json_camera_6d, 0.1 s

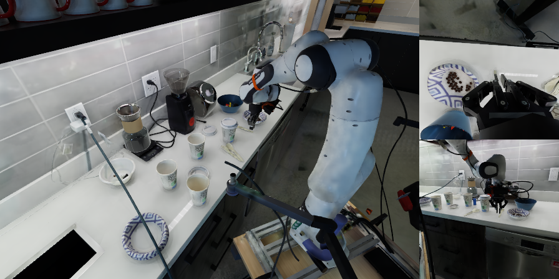R 244 -73 1193, -1 77 64, -52 55 -66, 12. Camera 743, 0 -77 -64
{"arm": {"position": [0.244, -0.073, 1.193], "rotation": [0.854, 0.342, -0.392, -0.520, 0.545, -0.657], "gripper": 0.012}}

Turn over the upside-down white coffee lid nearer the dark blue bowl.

{"arm": {"position": [0.257, -0.131, 1.132], "rotation": [0.846, 0.338, -0.412, -0.533, 0.539, -0.652], "gripper": 0.053}}
